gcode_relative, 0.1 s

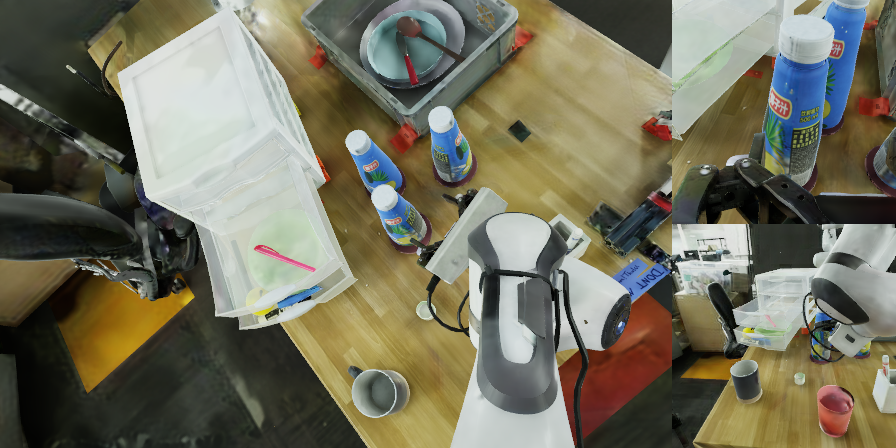R 712 -58 173, 49 73 -47, 84 -54 4, 83. Camera 467 -203 979, 26 35 -90, 11 -94 -33

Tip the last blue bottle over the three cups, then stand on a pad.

G4 P0
